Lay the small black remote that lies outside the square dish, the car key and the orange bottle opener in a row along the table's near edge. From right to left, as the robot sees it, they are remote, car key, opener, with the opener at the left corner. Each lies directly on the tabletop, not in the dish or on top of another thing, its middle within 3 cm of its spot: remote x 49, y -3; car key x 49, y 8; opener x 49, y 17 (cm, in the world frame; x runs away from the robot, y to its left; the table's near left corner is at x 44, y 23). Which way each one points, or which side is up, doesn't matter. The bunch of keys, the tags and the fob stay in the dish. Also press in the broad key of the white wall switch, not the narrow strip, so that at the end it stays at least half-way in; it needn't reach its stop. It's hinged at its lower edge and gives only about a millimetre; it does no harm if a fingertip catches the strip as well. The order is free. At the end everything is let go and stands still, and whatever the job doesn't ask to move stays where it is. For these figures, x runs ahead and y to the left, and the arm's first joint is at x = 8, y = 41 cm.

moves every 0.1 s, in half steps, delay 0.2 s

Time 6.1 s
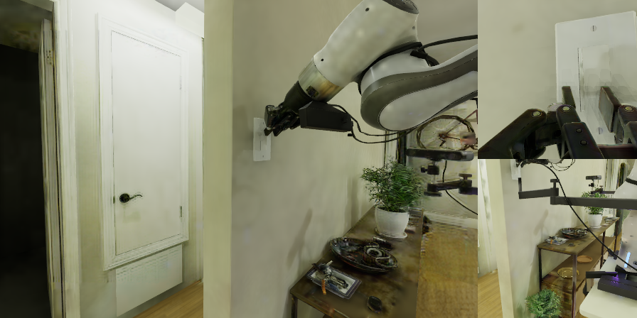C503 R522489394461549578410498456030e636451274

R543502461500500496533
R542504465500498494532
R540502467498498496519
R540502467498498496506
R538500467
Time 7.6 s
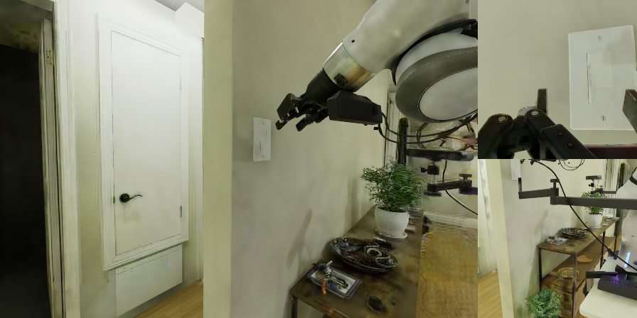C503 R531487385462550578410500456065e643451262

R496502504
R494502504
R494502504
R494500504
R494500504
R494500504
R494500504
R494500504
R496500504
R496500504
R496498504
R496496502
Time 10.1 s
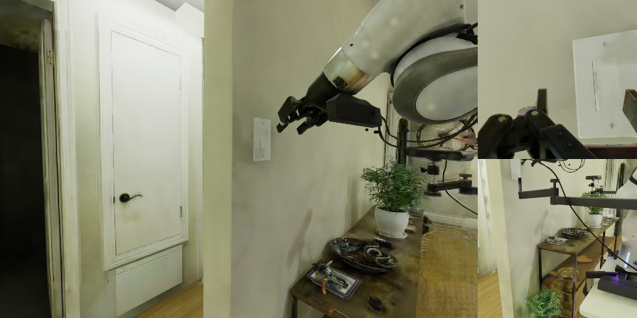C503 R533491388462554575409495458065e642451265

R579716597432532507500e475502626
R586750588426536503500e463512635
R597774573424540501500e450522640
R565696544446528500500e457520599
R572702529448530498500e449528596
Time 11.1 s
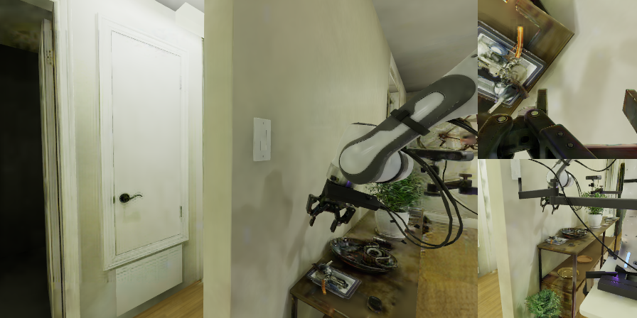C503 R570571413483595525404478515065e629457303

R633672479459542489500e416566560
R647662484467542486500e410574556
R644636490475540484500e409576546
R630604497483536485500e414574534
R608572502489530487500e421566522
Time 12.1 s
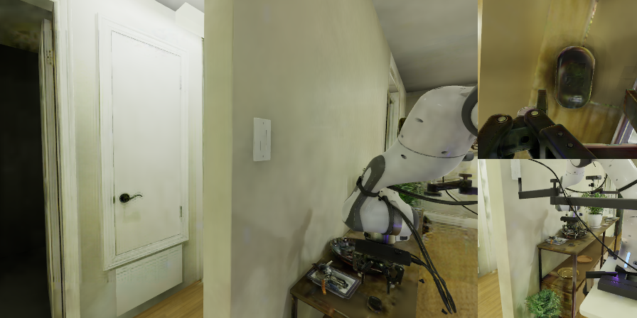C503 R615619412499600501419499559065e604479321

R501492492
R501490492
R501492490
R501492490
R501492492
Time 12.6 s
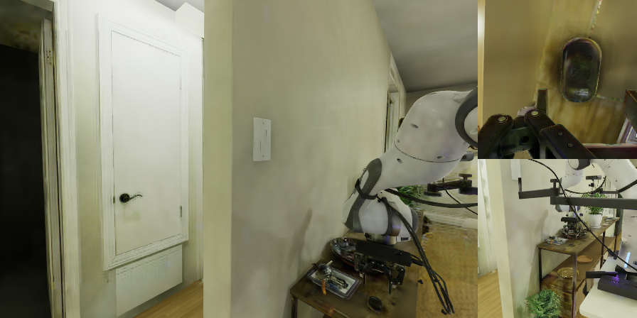C503 R617619412500600501420500560065e602481321

R501496492
R502498494
R502500494
R502502494
R504502496
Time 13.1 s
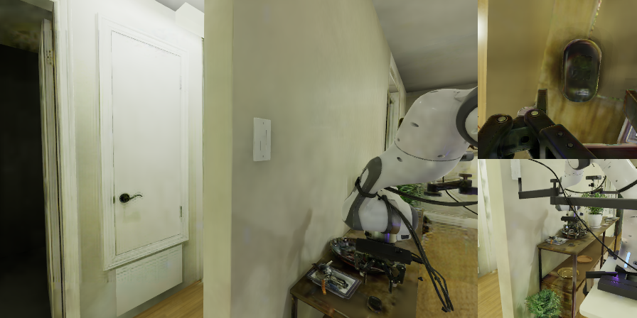C503 R617618412500600500420500561065e601481320

R504502496
R504502496
hold
hold
hold
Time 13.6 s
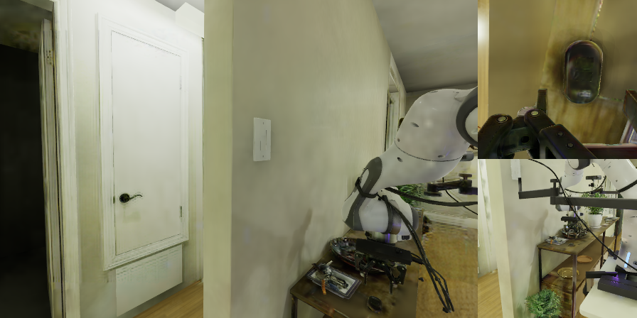C503 R617619411500600500421501561065e601481320

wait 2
R496510502
R494522504
R492532505500502500500
R490542507
R493546511
R495544516
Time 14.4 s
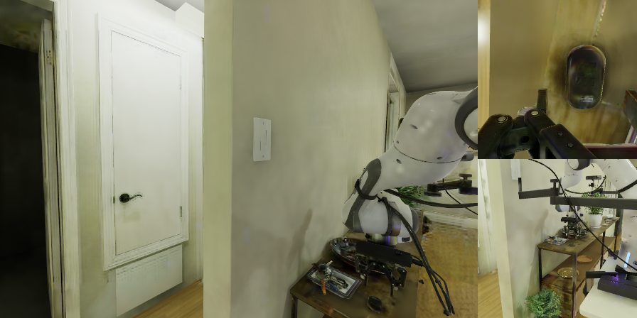C503 R616621410501600499421501562065e600482321

R495540520
R496536522
R496534522
R496532522
R496528522
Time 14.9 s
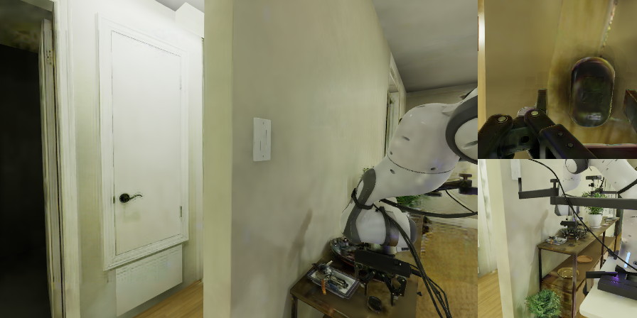C503 R616627409502600498422502563065e598486323

R496526522
R496524522
R495522520502498504500
R495520520502496504500
R495518520502496504500
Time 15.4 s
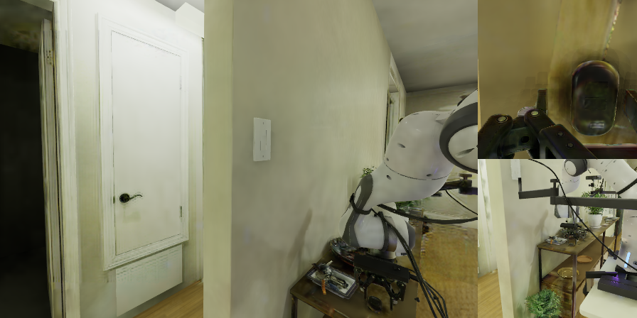C503 R616631409502600498423503564065e598488324

R495514520502496504500
R495512520502496504500
R495508520502496506460
R495506518502496506460
R495506518502494504460
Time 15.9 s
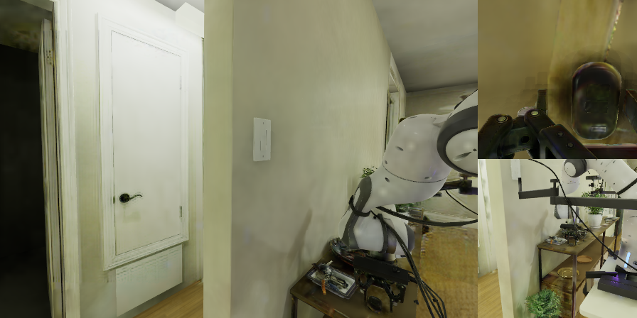C503 R616632409502600498423503564065e598489325

R497506516502496504460
R497506512502496502462
R497506510502496502462
R497494510502496502462
R499482510
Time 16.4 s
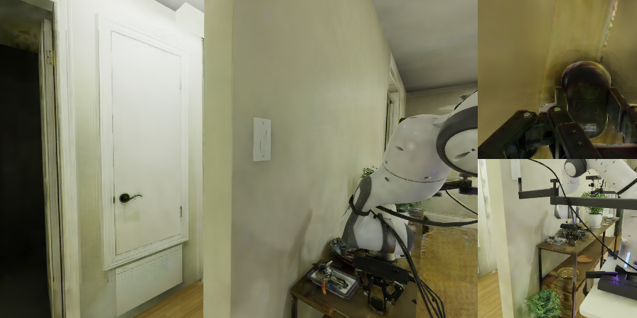C503 R616632411501600499423501564038e598489326

R505468510
R511454509
R510458503
R506464496
R499472488
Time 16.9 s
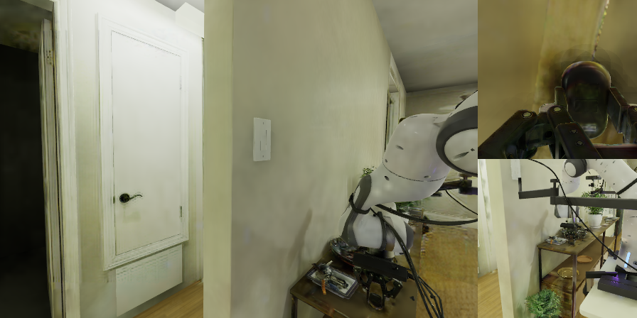C503 R617630413501600501423500563038e599489326

R497478484494496502490
R499480482494496500490
R499482484
R501486488
R501492488
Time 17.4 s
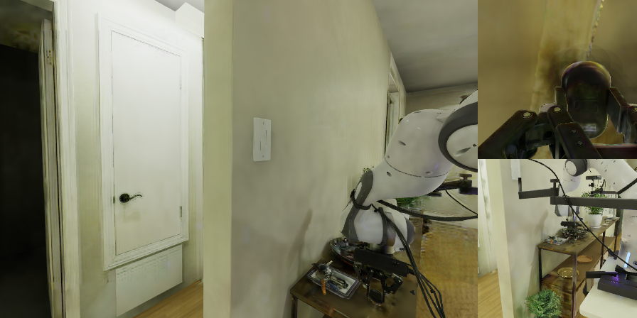C503 R617628414500600501422500562038e600487325

R501498490
R502502494
hold
hold
R502500504
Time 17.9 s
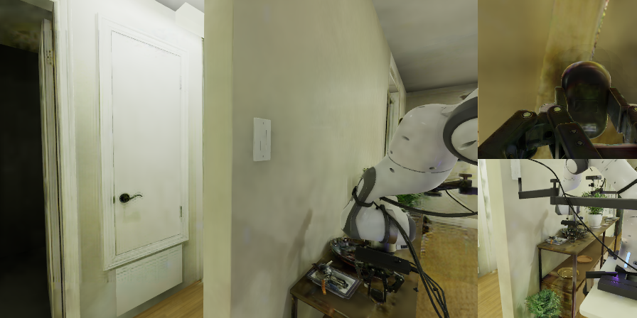C503 R617626412500600499421500562038e600486324

R500500504
R500500504
R500502504
R500502504
R500502504
R500502504
R500502504
R500502504
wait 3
R521502511
R541502519
R568502531
R587504540500502500490
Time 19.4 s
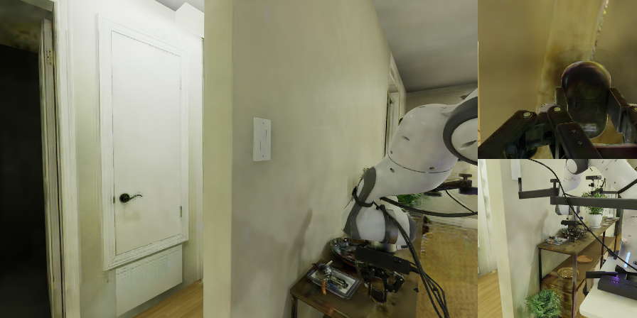C503 R618626412500600500422500562038e601486325

R577506539
R579508543
R577508543498494502490
R565510538496494502490
R563512536496494502490
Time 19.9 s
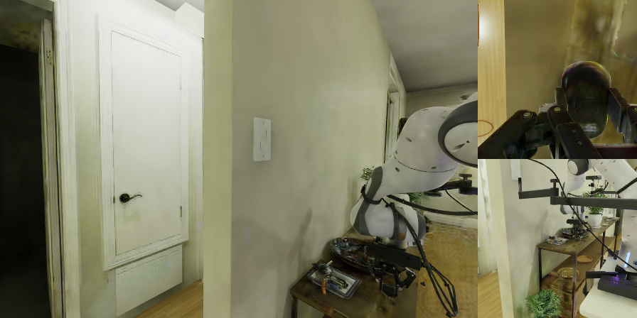C503 R633625418501600501425500566038e605487330

R563514536496494502490
R552522530496494502490
R544530527496494502490
R527536520496492502490
R515538515496492504490
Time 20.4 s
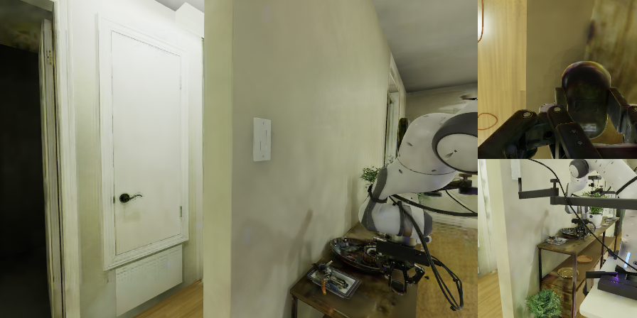C503 R644626423502600501425501566038e609489334

R503538512498492504490
R499534512498494506490
R497530512498494506490
R499526512500494506490
R499522512500496506524
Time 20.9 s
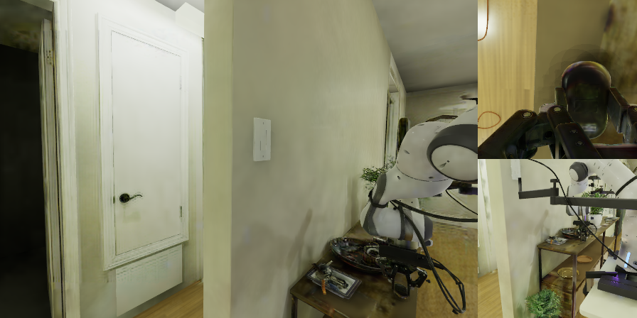C503 R647630423503600499424503565038e610493337

R499520512501496508524
R497516512501496508524
R497516512501496508517
R495494512501496508500
R491474513501496508500
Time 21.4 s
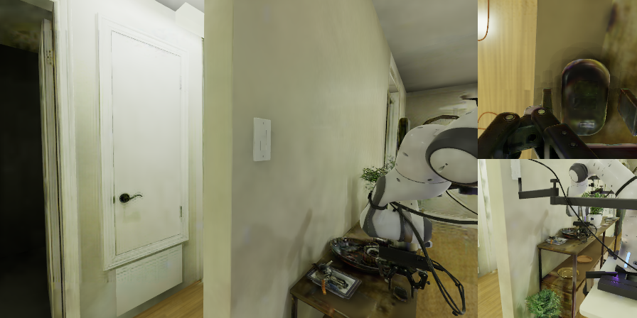C503 R647631424503600499424503565062e610494338

R470448528505500510500
R449426540507502512500
R429426549509506513494
R417436552509512515494
R415452550509514515494
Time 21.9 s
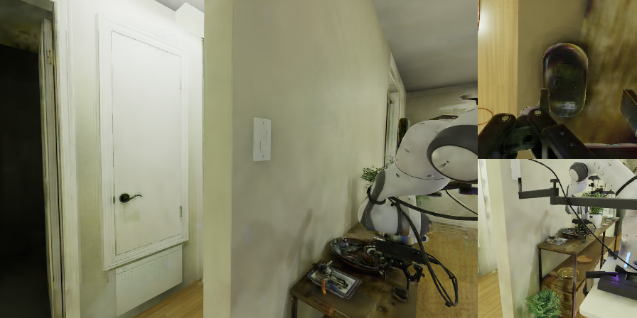C503 R644625429501600502424499565062e610493337

R417468552509514515487
R418480554509516515487
R416484554509516515488
R416490558509516515500
R416494562509514515500
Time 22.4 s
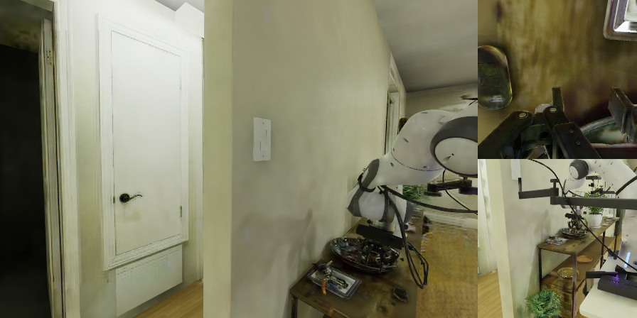C503 R630617439494599510429488570043e609490335

R420500564511514513500
R443506550507512510500
R451508548507512508500
R455508545507510508500
R455508545509510507500
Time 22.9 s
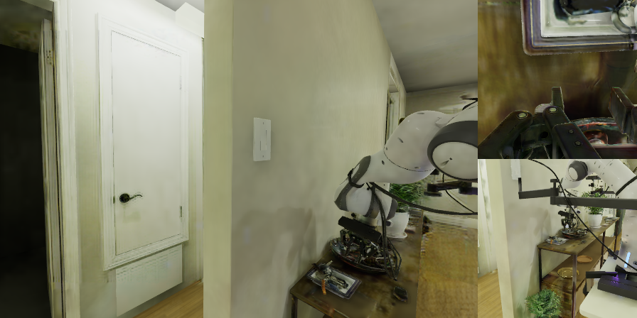C503 R616613448487598516436479574044e608493336

R457506543509510507500
R464508537507508508500
R470508532504506506500
R476508528504506506500
R478508528504506506500
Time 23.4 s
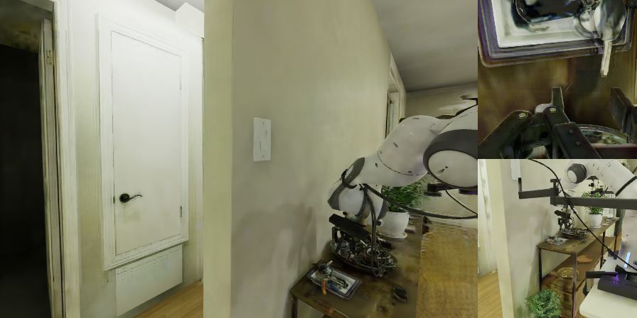C503 R609613454485597520440475576044e607496337

R480508525502506506500
R480508523502506504500
R480508523502504504500
R483510519502504504500
R487510517
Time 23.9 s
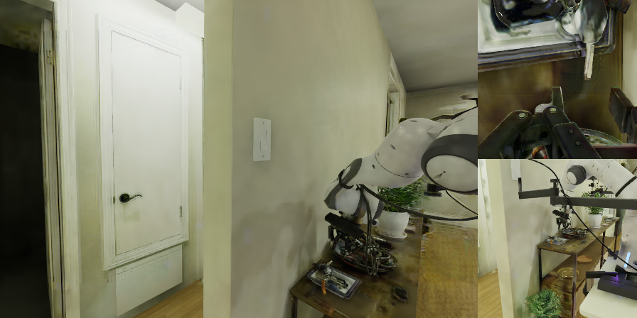C503 R605612457484596522442473576044e606497337

R491510513
R493510511
R495510510
R495510510
R495510510
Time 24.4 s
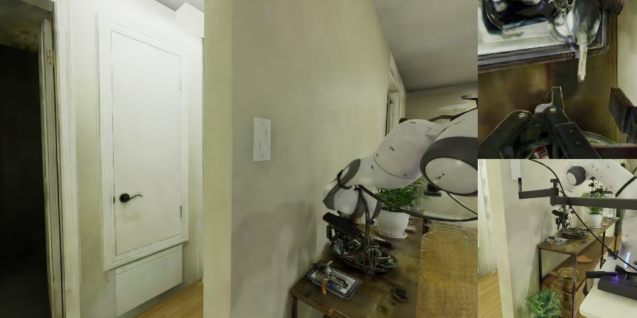C503 R604612458484596523442472577044e606498338

R497508508
R498504506
hold
hold
R500496498
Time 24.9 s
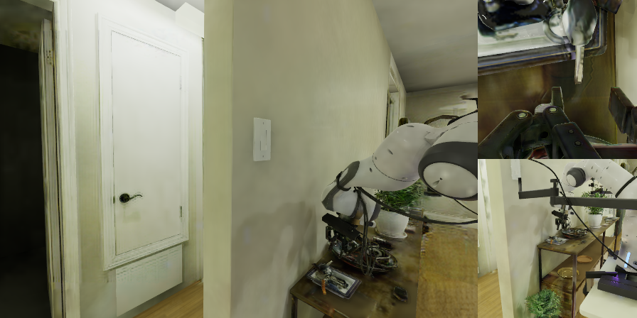C503 R604614459483596523443471577044e606500339

R500498498
R500498496
R500498496
R500498496
R500498496
R500498496
R500498496
R500498496
R500498496
R500498496
R500498496
R500498496
R500498496
R500498496
R498508502496496498484
R496520506494494496484
R495532510489492493485
R497542518487488489500
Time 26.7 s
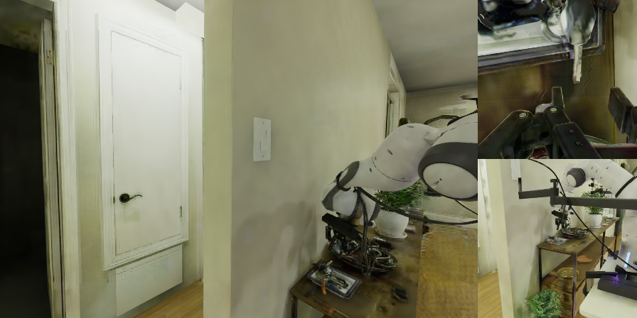C503 R603614459483596523443471577036e606501339

R502548524487488487500
R506552526489490487500
R508552524491492489500
R508550522493494490500
R505544518493496490500
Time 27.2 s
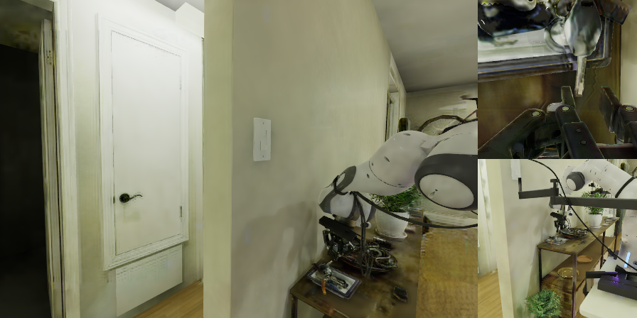C503 R601619460484597517439476576028e606505341

R503540516495496492500
R503536516496496494500
R505534514496498494500
R505530514496498494500
R507528514496498494500
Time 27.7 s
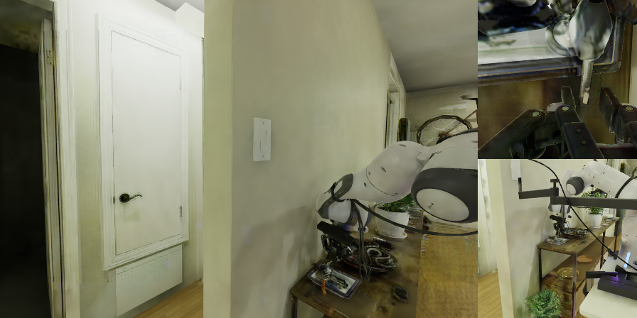C503 R601624461485598516438478575028e606510343

R505526512496498494500
R505524512496498494500
R505522510496498494500
R507520510496498494500
R507516508496498494472
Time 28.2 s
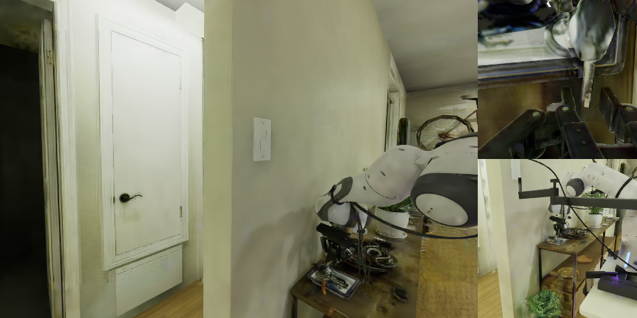C503 R601626462486598516438479575028e606513344

R507514508496498494472
R507514508496496494473
R509514507496496494490
R508514505496496494491
R508514505496496494491
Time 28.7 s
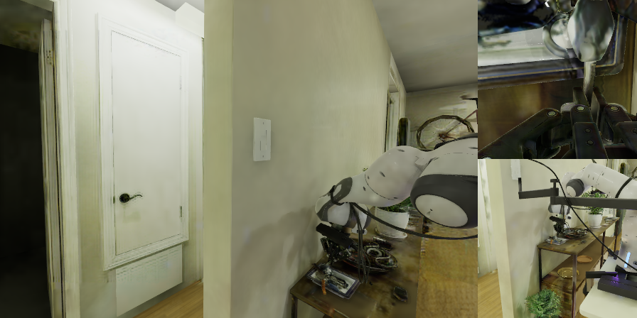C503 R601626462486598516438479575009e607513344

R511504509498498496491
R515494511
R516476505
R518460499
R515450489
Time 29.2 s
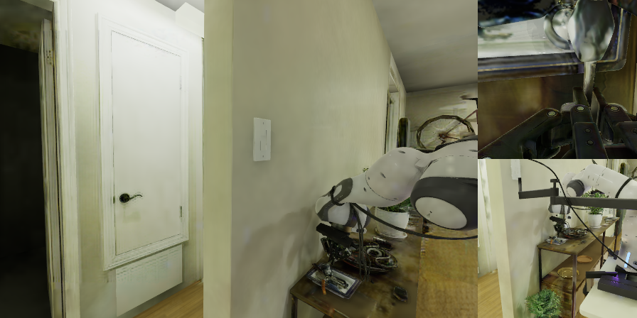C503 R602626463487598514437481575009e608514345

R515444481
R508454477
R506466474
R504480472
R504486472
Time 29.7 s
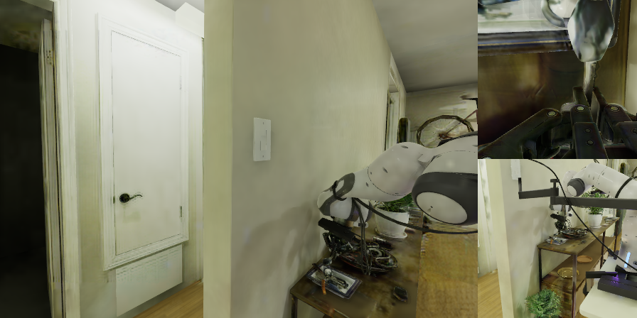C503 R605620465487598515437480575009e608511345

R502488472
R502490474
R506494477
R511500483
R513506491
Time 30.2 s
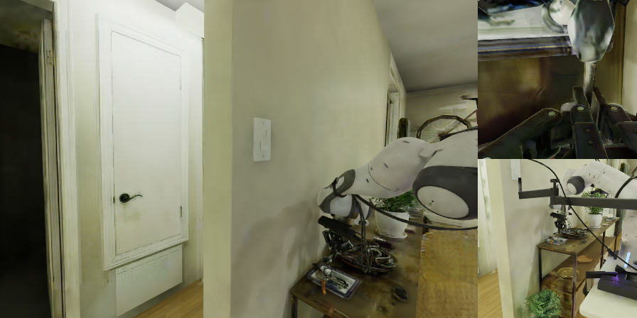C503 R604618463487598515437480575009e608509343

R510506499
R504506504
R499502508
R497502508
R497502508
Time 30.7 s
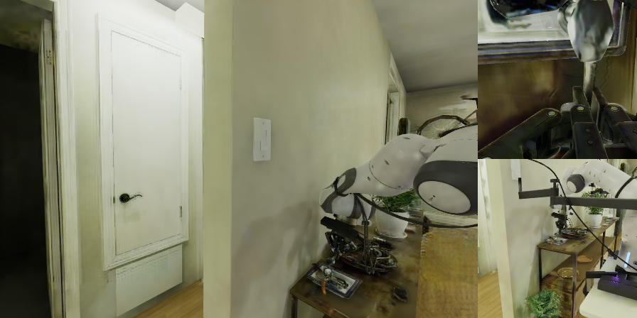C503 R606619460487598513436482575009e607507342

R497502508
R497502508
R496502506
R496502506
R496502506
R496502506
R496502506
R498504504
R500504504
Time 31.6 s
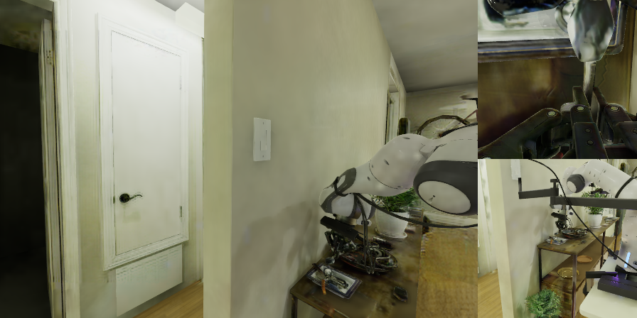C503 R605618461487598514436481575009e607507342

R502504502
R502504502
R502502502
hold
hold
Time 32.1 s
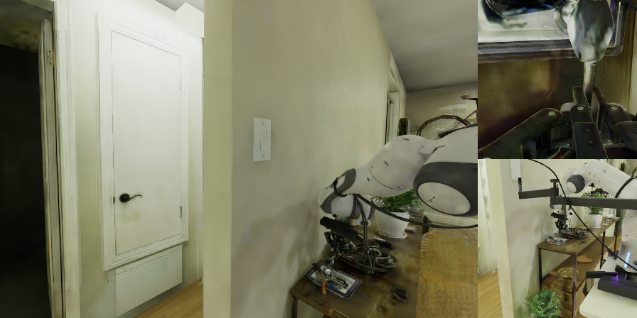C503 R605619461488598514436481575009e607507343

hold
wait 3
R511500479498496498491
R523500458496492496491
R539500431493488492491
R552496408491484491491
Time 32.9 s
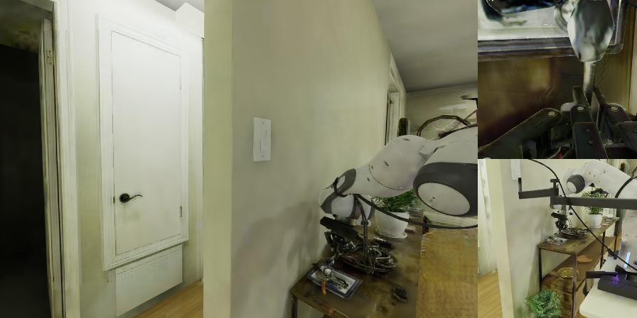C503 R606619461488598514436481574009e607507343

R549488404491484491491
R551482394491484491491
R550480388491482489491
R556480380489480489491
R545482397491484491491
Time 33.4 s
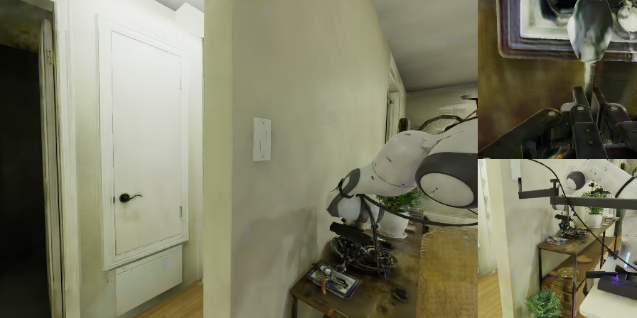C503 R613621452491599510429486569009e606503340

R545482397491484491491
R549482392491484489491
R554482384489482489491
R545482399491484491491
R545482397491484491491
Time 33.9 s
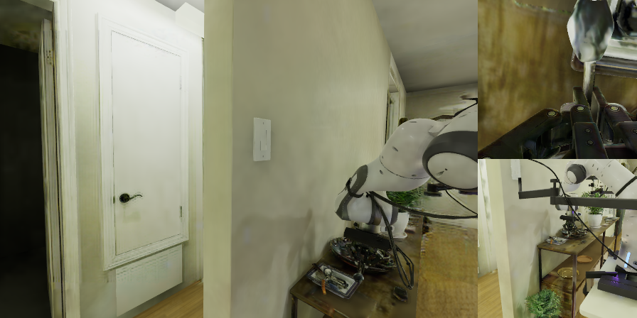C503 R621621438496600505423493563009e605495335

R547482393491482491491
R549484392491482491491
R543504397491482491491
R538522405491480491491
R527534426491484493491
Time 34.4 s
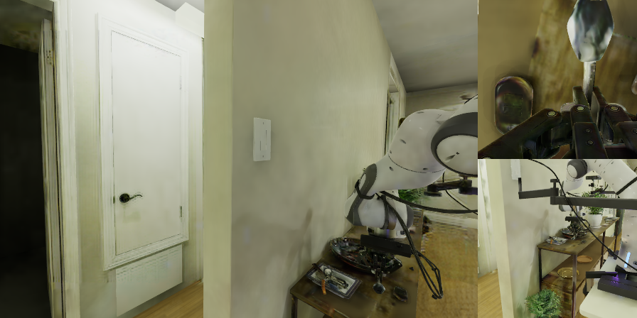C503 R629621425501600501417500556009e605489331

R516538445494488494491
R509534463496492496491
R508530475498494498491
R511526481
R511522485
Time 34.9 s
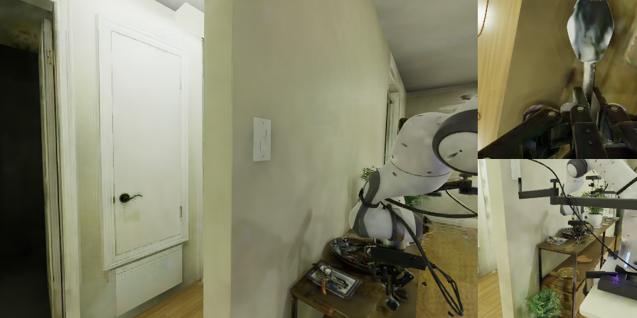C503 R632628417504600497414505550009e604489331

R509516487
R507514489
R505510492500498502514
R503506492500498502512
R504504494500498500512
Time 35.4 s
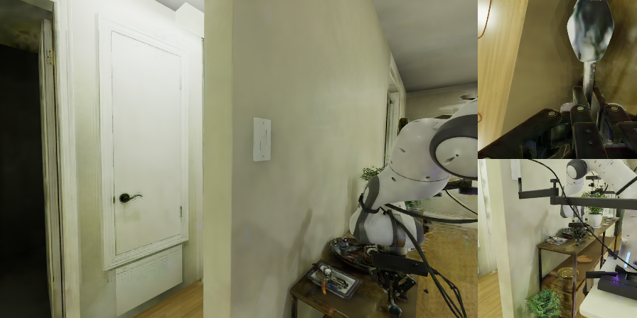C503 R633632416505600497414506550009e604491332

R504502494
R504478494
R504456494
R480426495500494502500
R451400493500492502500
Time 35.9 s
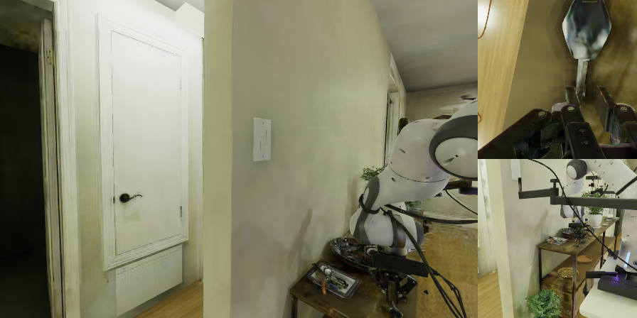C503 R633631416505600497414506550021e604490331

R421412487498488504515
R404434481496490504515
R402460477494490502514
R434480475494494500500
R436486480494494498500
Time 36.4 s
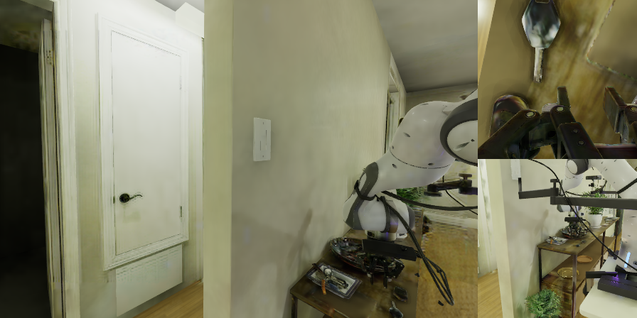C503 R622620419503600500410502544035e602485326

R433488485496494498500
R419486490496494498500
R433486489496496498500
R431488491496494498500
R429490493496494498500
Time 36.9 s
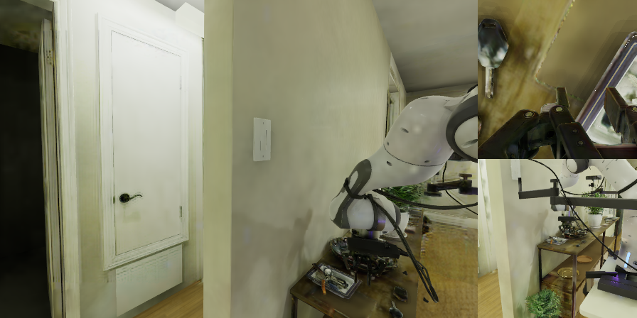C503 R605618419501600501408500538036e599485322

R421490493496492498500
R439492494496496496500
R441494494496496494500
R448498496496496494500
R450498495496496494500
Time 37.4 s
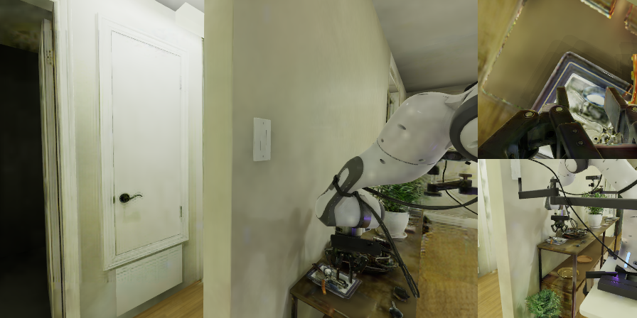C503 R591616420498600501406498533036e597485321

R456500495496496494500
R466500494496498494500
R474500494495498492500
R481498493497500492500
R485498493497500492500
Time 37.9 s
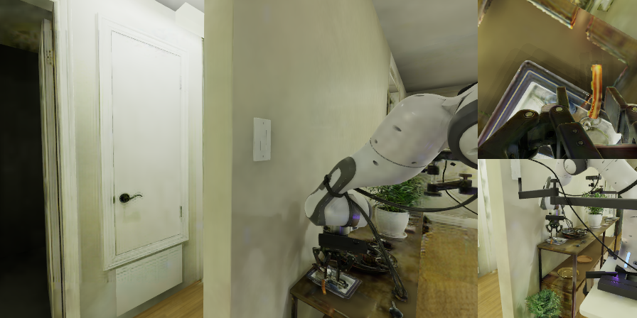C503 R581616420497600501404497529036e594487320

R487498491497500492500
R487498491496500494500
R487498491496500494500
R489498491496502494500
R495500492495502492500
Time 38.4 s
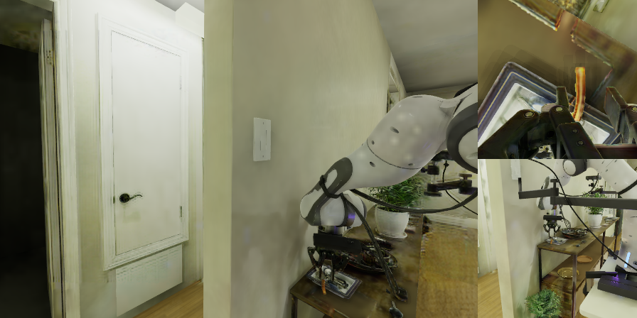C503 R577616421497600501404497528036e593488320

R501500490495502492500
R505500490497502492500
R507500489497502492500
R507500489497502492500
R507500489497502492500
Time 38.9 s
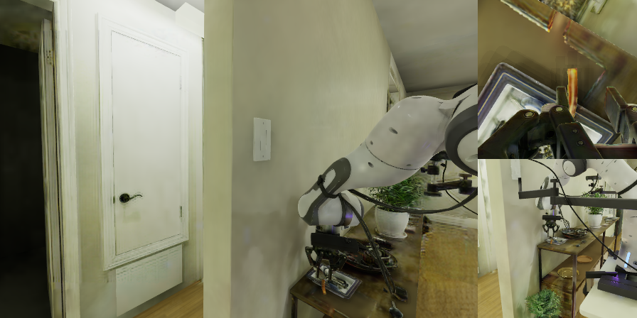C503 R575615421497600501404497527036e593489320

R505500490498502494500
R504498494
R504498498
R506498500
R504498500
